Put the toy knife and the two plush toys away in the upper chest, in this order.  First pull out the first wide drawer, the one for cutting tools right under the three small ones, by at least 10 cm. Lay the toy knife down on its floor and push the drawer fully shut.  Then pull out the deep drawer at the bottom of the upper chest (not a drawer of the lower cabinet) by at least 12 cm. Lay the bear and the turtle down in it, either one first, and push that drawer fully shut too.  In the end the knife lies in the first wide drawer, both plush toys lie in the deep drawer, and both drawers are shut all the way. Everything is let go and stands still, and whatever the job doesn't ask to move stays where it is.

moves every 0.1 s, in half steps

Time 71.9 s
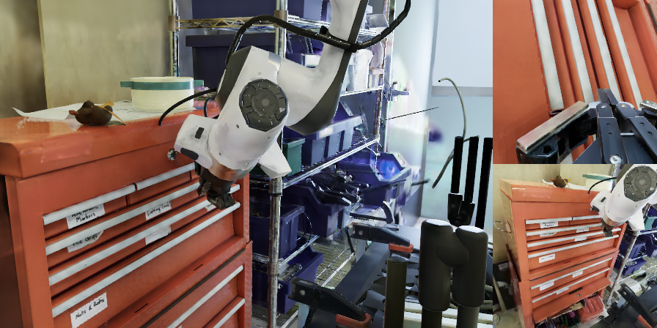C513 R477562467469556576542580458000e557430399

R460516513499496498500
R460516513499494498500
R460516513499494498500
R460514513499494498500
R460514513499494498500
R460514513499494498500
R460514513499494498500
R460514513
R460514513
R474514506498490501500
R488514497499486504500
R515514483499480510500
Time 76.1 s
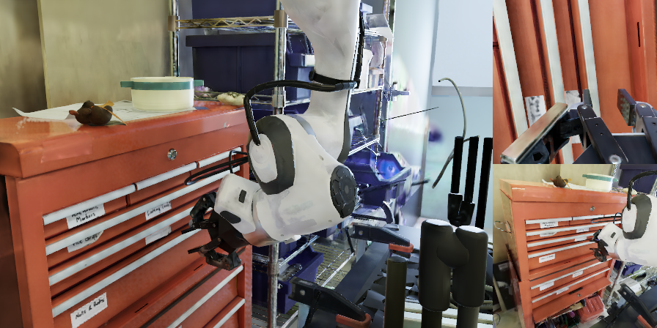C513 R472581448432544558534590471031e549440399

R502494499
R502494500
R502494500
R502494500
R502494499
R502494499
R502494499
R502494499
R502496499
R502496499
R504498499
R504498499
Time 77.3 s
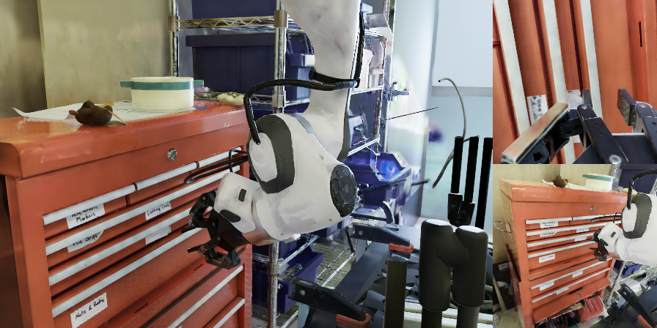C513 R472580448432544558534590472031e549439399

hold
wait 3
R490502506
R481504510
R474506514
R469510517
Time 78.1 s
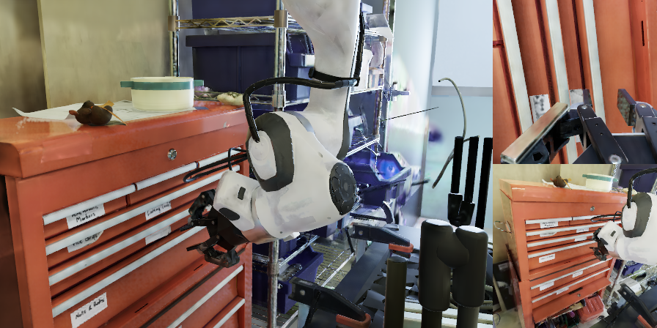C513 R471579448432544558534590471031e549439399

R469512517
R476516514e481524495
R478522515e479526495
R476524514
R472526512
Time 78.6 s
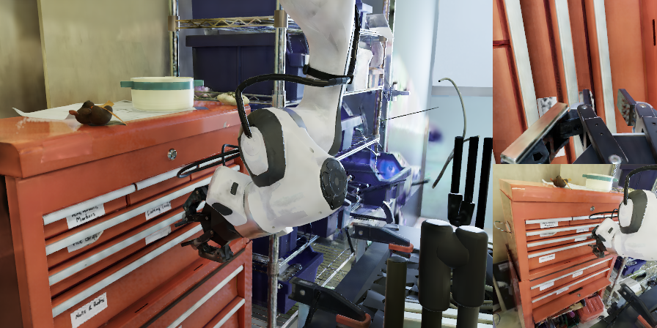C513 R469578450432544558534590471031e548439399

R472528512
R475526510
R477522511
R479518509
R482516508
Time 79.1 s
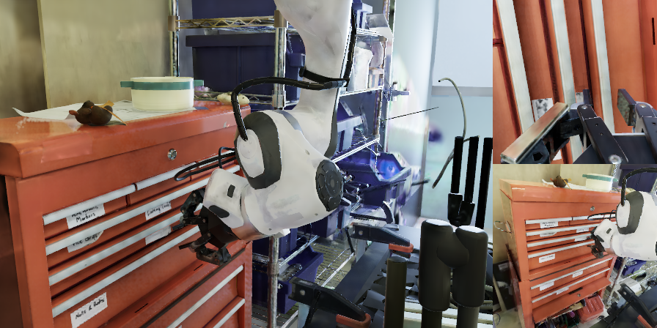C513 R468580451432545558534589471030e547441399

R482516508
R482514508
R488512505
R495508503
R502504500
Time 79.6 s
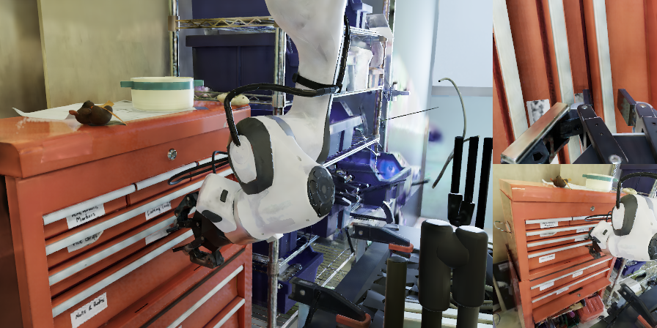C513 R465581451431544558534590472030e546443399

R506502500
R506500500
R506500500
R504500499
R504500499500502500470
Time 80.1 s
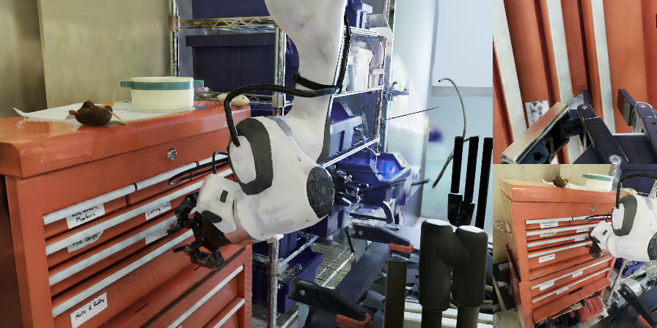C513 R465582452432544558534590471029e546443399

R504500499500500500470
R502498499500500500473
R502498499500500500483
R502498499500500500483
R502498499500500500482
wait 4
R517498490
R533498484
R559498470
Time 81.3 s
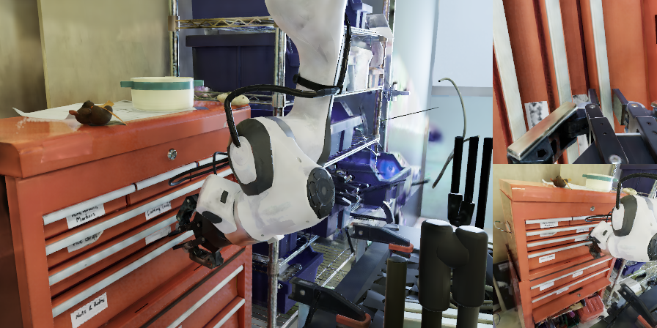C513 R466582451432544558534590472018e546443399

R585498456
R594498454
R606498446
R613498444e518460469
R613498444e517462467
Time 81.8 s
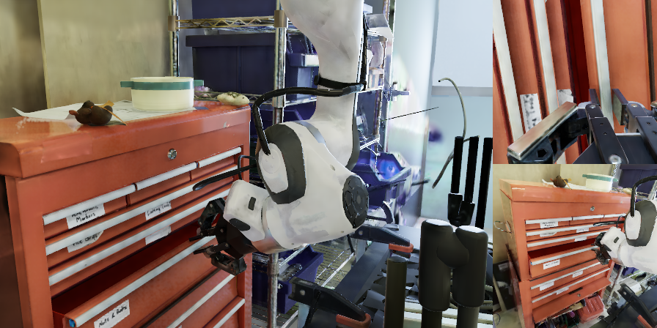C513 R477582445432543559533590473017e547440396

R611498445
R601498451
R589498457
R577498464
R566498469
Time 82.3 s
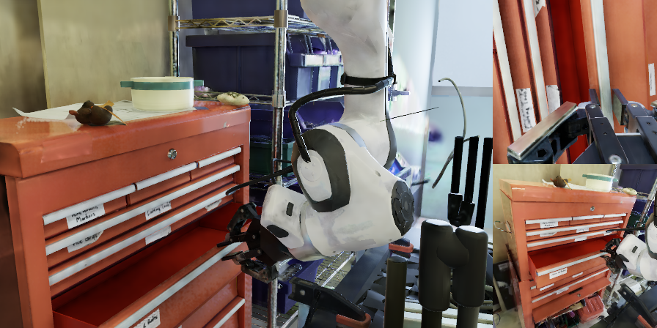C513 R489582439431543559533590473017e548436392

R551498476e504484476
R546498481e502486474
R542498482
R542498482
R544498482
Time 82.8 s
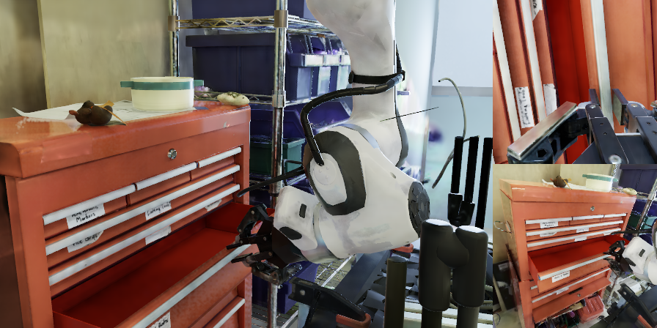C513 R493582437431543559533590473017e548436389

R544498480
R544498482e503488478
R537498485e503490478
R532498487
R527498490
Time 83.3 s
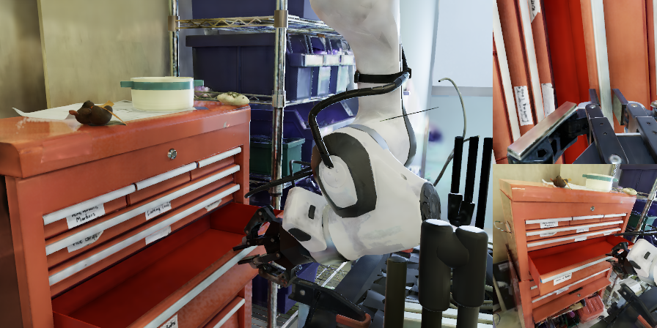C513 R496582436431543558534590473017e547435386

R525498492
R523498491
R522498493
R518496494
R513498497
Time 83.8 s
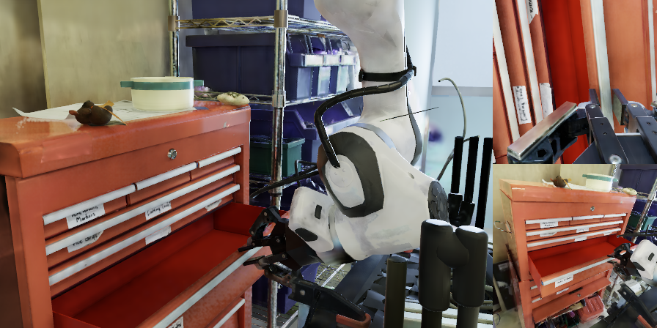C513 R499582434432544558534590472018e548435386

R506496501
R501496504
R497496505
R494496507
R494496507
R494498507500502502519
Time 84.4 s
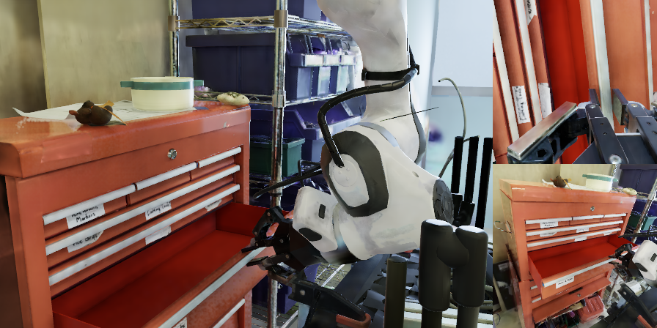C513 R500582434432545558534589472018e548434386

R494498507500502502519
R494498507500502502518
R491498502504498499510
R489498495
R487498493504496499500
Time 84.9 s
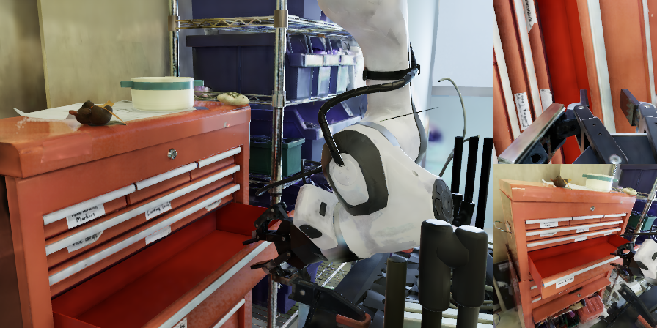C513 R501582436433545559532590469036e548434386

R487498493504496499500
R487500493504496499500
R491500494
R495500495
hold
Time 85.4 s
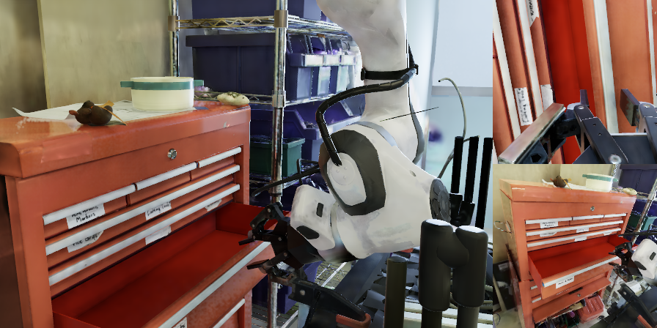C513 R499581435432544559534590471036e548434386

hold
R517496492
R533490486
R544470482497506497500
R550450484493512494500
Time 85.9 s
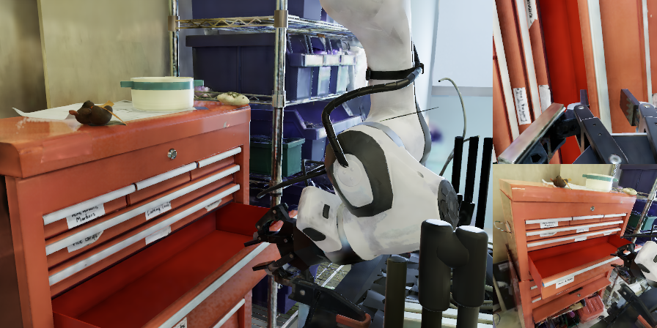C513 R502581434433545560534589471036e550432385

R533418498488524491540
R518394509483534485540e618392480
R505374520480540482540
R497360528478542480535
R494360532476542482526
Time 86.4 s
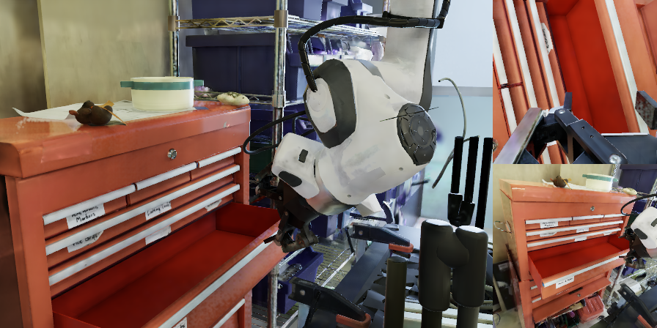C513 R504564437454556569535583456070e566418383

R494366533476542482518
R494374533476542482509
R493380535476542482500
R492386539476542482500
R491390543476540482500
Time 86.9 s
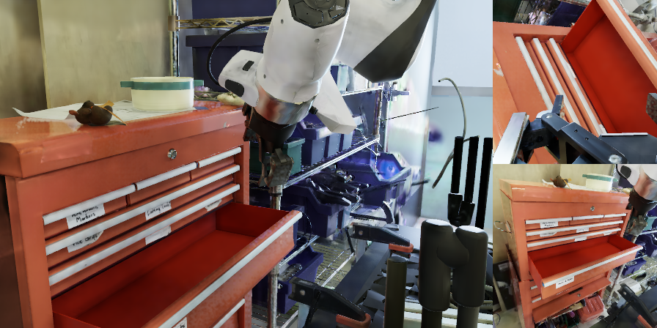C513 R502541443484570569528571435083e585408381

R488394555475538483500
R489394567475536485500
R486394587471530493500
R482392603465524501500
R482392621461520507500
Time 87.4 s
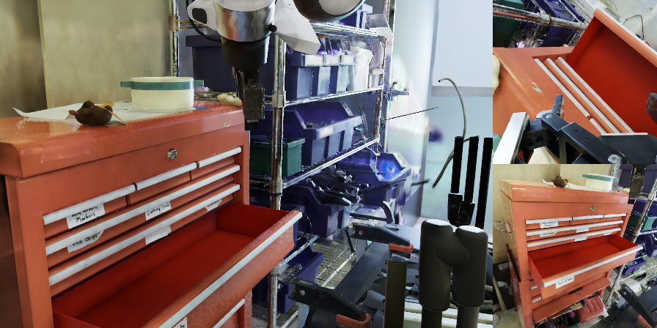C513 R499521454501584554515553417083e592406382

R481394631461520509500
R479414623467518508500
R476434612471516507500
R472456604474514504500
R475480582481510501500
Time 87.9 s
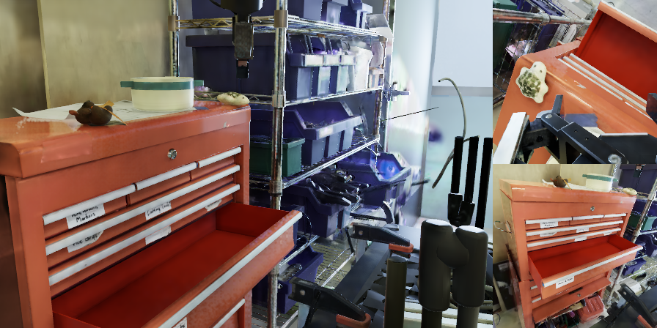C513 R496505472498594533503533406083e590407385

R471492590482510499500
R470498595479512501500
R466498609477514500500
R474498596484512500500
R474506596486510499500
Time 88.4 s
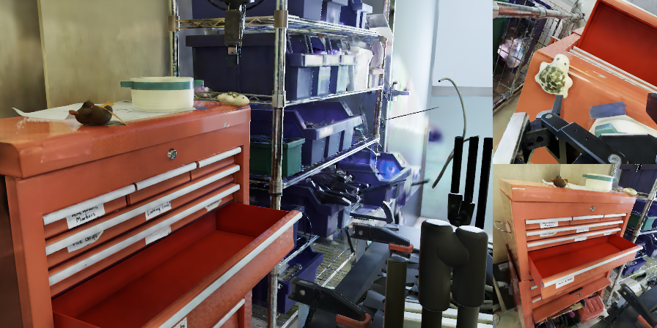C513 R492502485496598519496519402083e581412392

R474512586486510499500
R473512582486510499500
R476512579486508499500
R479512569488508499500
R484512556492506498500
